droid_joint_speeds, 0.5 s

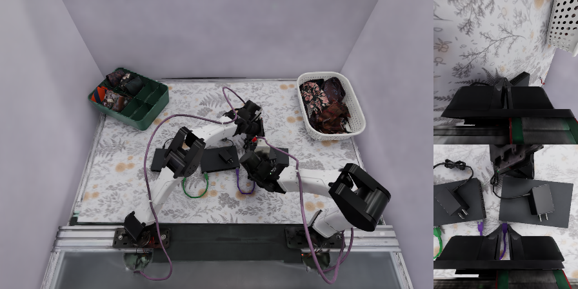R joints 50 84 36 -6 32 40, 255 -108 33, 72 4 -69, 1 -100 -5, 12. L joints -43 147 120 -26 20 -46, 387 -169 16, 19 -65 -74, -14 -76 63, 0. Camera -188 19 950, 52 2 -85, 0 -100 -2

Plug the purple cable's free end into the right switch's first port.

[0.05, -0.04, -0.02, -0.29, -0.18, 0.00, 1.00, 0.05, 0.03, 0.09, 0.05, -0.09, 0.00, 1.00]
